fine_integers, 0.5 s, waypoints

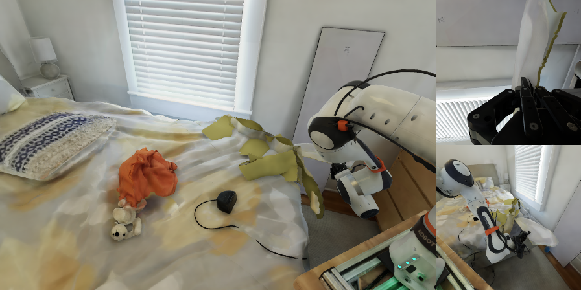R 524 -277 25, 91 -42 -2, 1 7 -100, 6. Camera -68 646 712, 75 -35 -56, -40 -91 4
52421,-27700,2547,-9172,15547,-14595,577

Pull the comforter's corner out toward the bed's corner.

52192,-27717,2467,-9258,15619,-14619,0
